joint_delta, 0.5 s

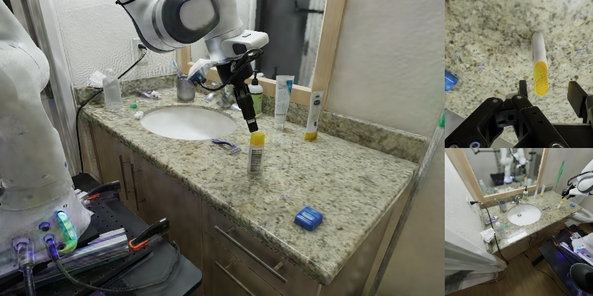R joints -28 -16 2 -156 -17 159 33, 422 -207 143, 24 -24 -94, 71 70 0, 48. Camera -88 -580 388, 66 61 -45, 68 -73 2

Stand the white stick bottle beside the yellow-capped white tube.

R491587482500460599475501
